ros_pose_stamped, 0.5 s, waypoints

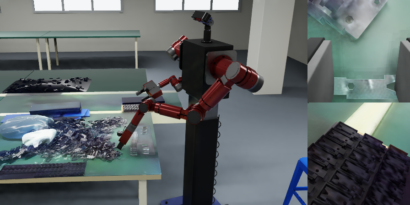R 280 -428 94, 91 2 -41, 14 -95 28, 78. L 572 111 17, 42 -27 -87, -54 -84 0, 30. Camera 953 1674 855, -33 -88 -34, -94 35 0
right_pose: {position: {x: 0.2801, y: -0.4280, z: 0.0943}, orientation: {x: 0.827, y: 0.138, z: 0.539, w: 0.079}}
right_gripper: {position: 0.0776}
left_pose: {position: {x: 0.5721, y: 0.1112, z: 0.0172}, orientation: {x: 0.927, y: -0.273, z: 0.247, w: 0.075}}
left_gripper: {position: 0.0303}

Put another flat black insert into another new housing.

left_pose: {position: {x: 0.5737, y: 0.1131, z: 0.0185}, orientation: {x: 0.874, y: -0.411, z: 0.234, w: 0.109}}
left_gripper: {position: 0.0263}
